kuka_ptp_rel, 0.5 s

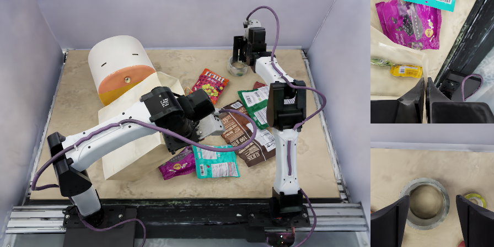R joints 5 140 116 -8 2 2, 656 -251 93, 84 3 -55, 4 -100 0, 67. L joints -63 99 106 -84 -2 8, 155 28 241, 13 -18 -97, -94 -32 -6, 2. Camera -171 0 972, 48 0 -87, -1 -100 0

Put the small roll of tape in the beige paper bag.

R: PTP_REL {A1 -4.14, A2 -0.51, A3 -2.63, A4 -0.32, A5 -1.82, A6 -0.98}
R: GRIP(68.0)
L: GRIP(0.0)
